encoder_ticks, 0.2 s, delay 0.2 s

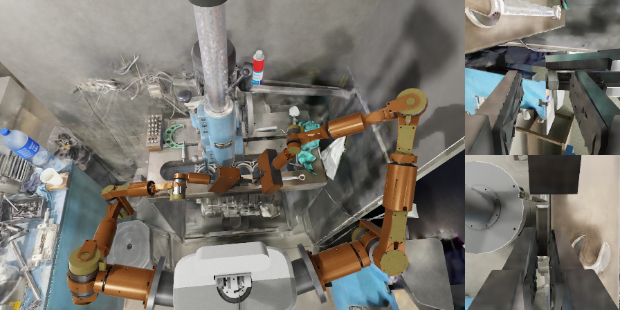R joints 35 64 -33 -110 126 33 -15, 337 -127 82, -1 37 -93, 100 0 -1, 5. L joints 32 80 -30 -112 -53 42 -101, 341 -85 86, 0 -92 -39, 0 -39 92, 23. Camera -84 -1 1084, 49 -3 -87, -8 -100 -1
2449,2774,1675,797,3477,2424,1883,5,2412,2960,1701,778,1450,2528,899,23

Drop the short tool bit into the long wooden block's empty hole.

2449,2774,1675,797,3477,2424,1883,0,2404,2981,1706,792,1461,2534,891,23
